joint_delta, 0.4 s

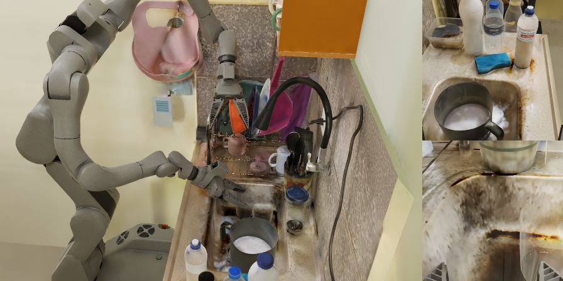R joints -50 -22 -43 -97 37 -20 -35, 546 -27 98, 80 16 -58, 17 -98 -4, 79. L joints -88 -11 -170 -115 -136 -52 -45, 480 -40 441, 9 -76 -64, -99 -12 0, 119. Camera 553 -1302 1246, -9 82 -56, 99 11 0

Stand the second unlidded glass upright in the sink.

R500501499500498500500464 L500500500500500500500501
